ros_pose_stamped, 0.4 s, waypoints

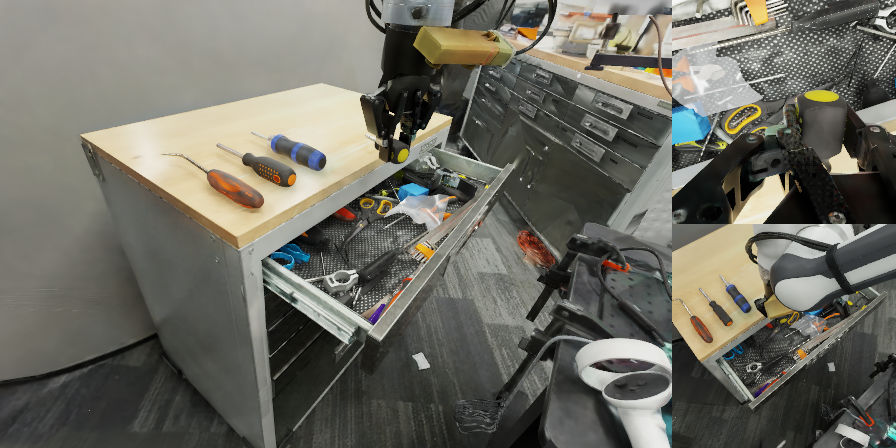R 515 170 56, -2 0 -100, 30 95 0, 30. Camera 293 609 253, 48 -66 -58, -77 -63 7
pose: {position: {x: 0.5150, y: 0.1701, z: 0.0556}, orientation: {x: -0.153, y: -0.988, z: 0.001, w: 0.008}}
gripper: {position: 0.0301}

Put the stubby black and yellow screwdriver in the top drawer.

pose: {position: {x: 0.4742, y: 0.1886, z: 0.0056}, orientation: {x: -0.112, y: -0.994, z: -0.001, w: 0.001}}
gripper: {position: 0.0001}
